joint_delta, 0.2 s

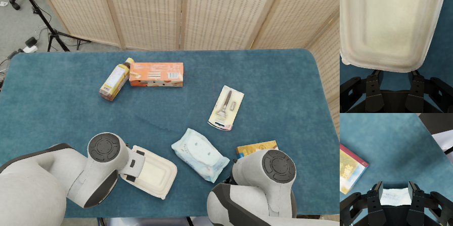R joints 15 -5 -10 -169 6 166 82, 335 -220 75, 3 4 -100, -79 61 0, 46. L joints -41 6 27 -161 15 166 31, 358 170 50, 3 10 -99, -97 25 0, 45. Camera 244 -17 867, 37 2 -93, 6 -100 0

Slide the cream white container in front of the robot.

R500500500500500500500499 L501498499497497501499500
